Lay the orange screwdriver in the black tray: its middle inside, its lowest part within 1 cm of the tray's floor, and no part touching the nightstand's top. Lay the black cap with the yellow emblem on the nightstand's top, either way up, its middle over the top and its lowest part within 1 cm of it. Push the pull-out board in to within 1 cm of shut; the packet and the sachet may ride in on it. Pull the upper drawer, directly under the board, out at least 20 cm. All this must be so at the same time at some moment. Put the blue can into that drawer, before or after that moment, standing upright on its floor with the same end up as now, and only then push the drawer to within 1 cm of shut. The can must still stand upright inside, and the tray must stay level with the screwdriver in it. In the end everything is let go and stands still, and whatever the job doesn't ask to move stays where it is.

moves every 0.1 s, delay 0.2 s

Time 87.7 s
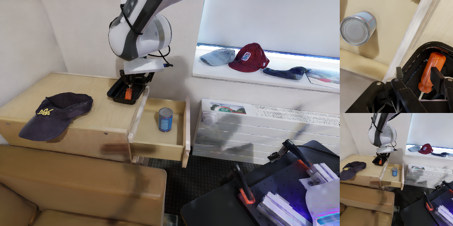C541 R473603403495599513406500467047e545476319

R540500473498478500500
R538501474498479500500
R542502475499480499500
R544503475499479499500
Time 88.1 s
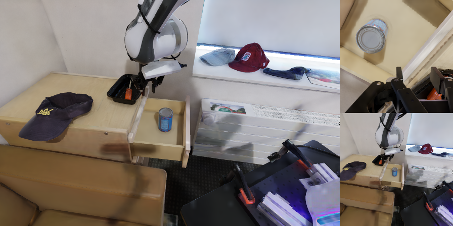C541 R486604397495599510415501447047e551468320

R544503476499480500500
R545504475499478500500
R547504476499477500500
R539502479499479500500
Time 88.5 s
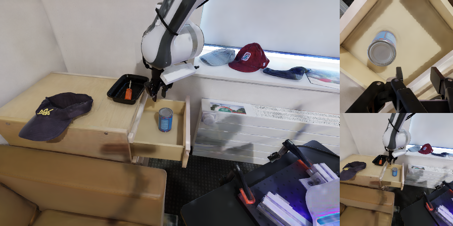C541 R496607392495600508424502435047e557464321

R539502479499479500500
R539502479499477500500
R533501482500480500500
R536502482500479500500
